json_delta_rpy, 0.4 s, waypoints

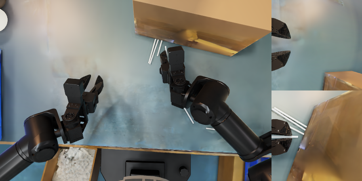R 499 -81 37, 69 10 -72, 15 -99 1, 4. L 388 203 79, 69 -5 -72, -8 -100 0, 29. Camera 298 -3 871, 5 5 -100, 2 -100 -5

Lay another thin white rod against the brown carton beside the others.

{"right": {"position": {"x": 6.9, "y": 10.3, "z": -7.5}, "rotation": {"roll": 0.6, "pitch": 0.5, "yaw": -10.0}, "grip": 0.00}, "left": {"position": {"x": -0.1, "y": -0.1, "z": -0.1}, "rotation": {"roll": 0.0, "pitch": 0.0, "yaw": -0.1}, "grip": 0.32}}
